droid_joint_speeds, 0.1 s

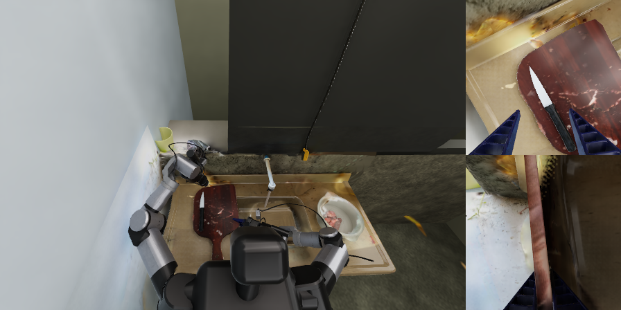R joints -56 -58 91 -100 -68 -31 -9, 392 8 142, 51 85 -15, -8 -13 -99, 15. L joints -87 59 -43 -76 81 95 76, 524 200 333, 34 -15 -93, -41 -91 0, 59. Camera -76 64 1216, 68 -4 -73, -3 -100 3

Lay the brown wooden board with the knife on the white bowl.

[0.00, -0.01, 0.00, 0.00, 0.07, -0.13, 0.05, 1.00, 0.00, 0.00, 0.00, 0.00, 0.00, 0.00, 0.00, 0.42]
